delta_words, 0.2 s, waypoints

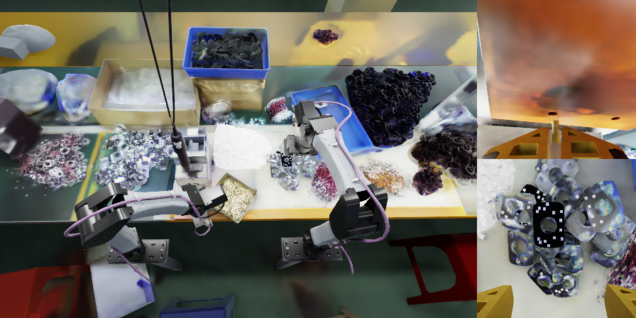R 217 786 439, 0 97 25, 100 0 2, 53. L -158 921 311, -19 86 48, -93 -1 -36, 3. Camera 952, 1 89 46, 100 -1 0

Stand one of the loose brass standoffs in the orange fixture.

R down 1 near 1 tipaway 0 open 1 L right 1 down 4 near 2 cw 1 close 3
